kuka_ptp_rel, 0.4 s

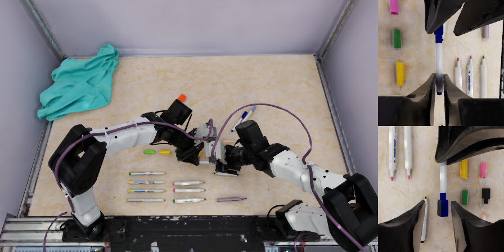R joints 31 69 31 -13 -36 -53, 202 -95 74, 12 77 -63, 98 1 19, 38. L joints -43 104 67 -26 39 31, 216 -29 73, -19 -70 -69, -96 0 27, 8. Camera -156 -26 969, 49 2 -87, 0 -100 -3

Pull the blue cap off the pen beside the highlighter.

R: PTP_REL {A1 0.26, A2 -0.35, A3 -0.38, A4 0.58, A5 0.47, A6 0.24}
L: PTP_REL {A1 -0.07, A2 -0.16, A3 -0.08, A4 0.23, A5 0.27, A6 0.08}
L: GRIP(0.0)
